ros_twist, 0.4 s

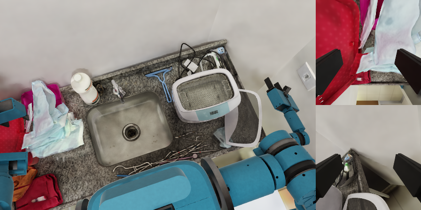R 330 -683 121, 94 -13 -31, -30 -74 -60, 72. L 467 421 258, 1 -1 -100, 2 -100 1, 72. Camera 58 -28 1241, 29 -9 -95, -31 -95 0

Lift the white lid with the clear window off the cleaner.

right_twist: {linear: {x: -0.051, y: -0.001, z: -0.009}, angular: {x: 0.39, y: -0.04, z: 0.60}}
right_gripper: {position: 0.072}
left_twist: {linear: {x: 0.000, y: 0.000, z: 0.000}, angular: {x: 0.00, y: 0.00, z: 0.00}}
left_gripper: {position: 0.072}
